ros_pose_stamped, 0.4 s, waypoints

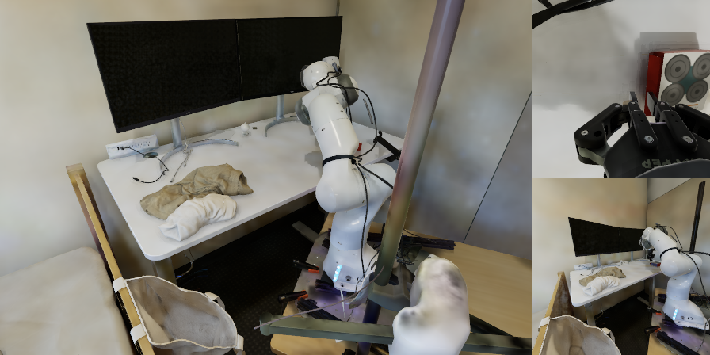R 213 -643 57, -18 18 -97, -76 60 25, 23. Camera -54 761 609, 35 -79 -51, -91 -41 0
pose: {position: {x: 0.2130, y: -0.6429, z: 0.0568}, orientation: {x: 0.428, y: -0.895, z: -0.119, w: 0.043}}
gripper: {position: 0.0225}

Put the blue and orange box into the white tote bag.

pose: {position: {x: 0.1964, y: -0.6356, z: 0.0231}, orientation: {x: 0.435, y: -0.886, z: -0.142, w: 0.070}}
